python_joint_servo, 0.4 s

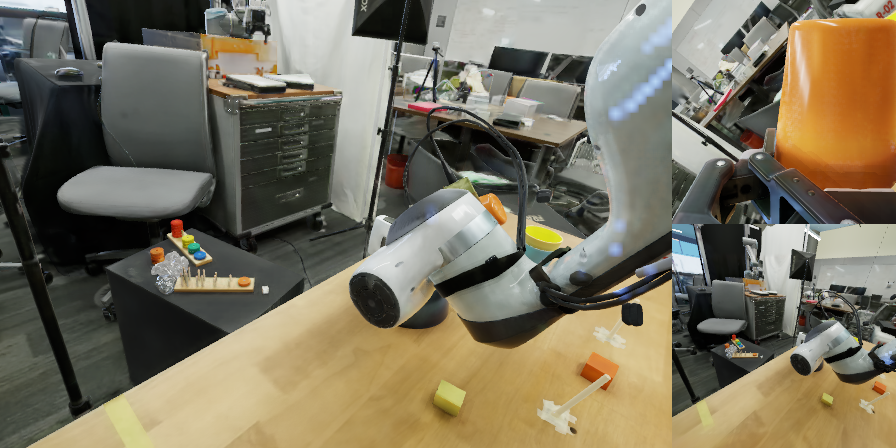R joints 17 58 -14 -90 -84 105 13, 693 -171 147, 23 -97 -9, -68 -9 -73, 77. Camera 421 425 435, 63 -63 -46, -67 -74 10
arm.servo_j([0.303, 1.011, -0.236, -1.563, -1.459, 1.836, 0.231])
arm.gripper.move(0.077)

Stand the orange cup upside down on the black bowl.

arm.servo_j([0.310, 1.088, -0.186, -1.432, -1.406, 1.781, -0.207])
arm.gripper.move(0.038)
